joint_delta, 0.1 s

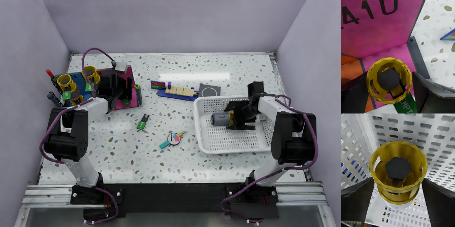R joints -4 96 55 -36 -11 84, 324 -252 38, 22 19 -96, -97 -4 -23, 74. L joints -9 100 55 11 0 0, 458 231 82, 81 -14 -57, -17 -99 1, 64. Camera -165 19 967, 49 -1 -87, -1 -100 0

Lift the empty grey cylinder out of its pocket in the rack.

R505508499507504503501 L503503497512502503477
